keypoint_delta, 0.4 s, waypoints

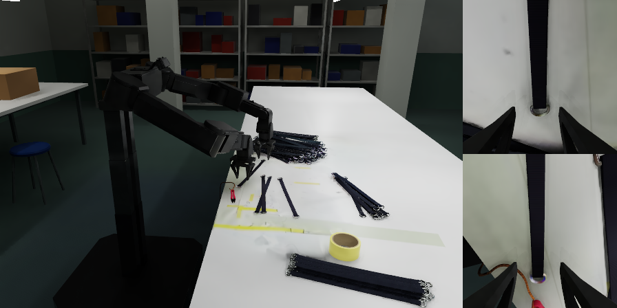R 51 658 1504, 1 100 0, 91 -1 -41, 48. L 169 665 1778, 0 100 0, -91 0 41, 48. Camera 691, 0 34 94, 100 0 0

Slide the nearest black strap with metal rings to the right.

R499516502499499498499499498 L501511499502499498494499502
